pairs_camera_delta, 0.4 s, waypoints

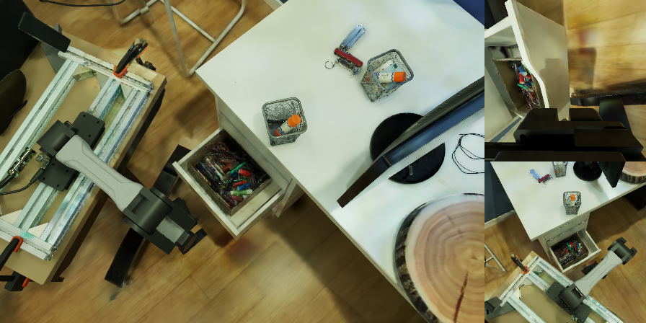R -194 131 1309, 31 -7 95, -71 65 28, 0. Camera 1031, 0 -29 -96

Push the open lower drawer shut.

position x=+16 y=+14 z=+25 rotation rx=+0.0 ry=+6.1 rz=+1.5
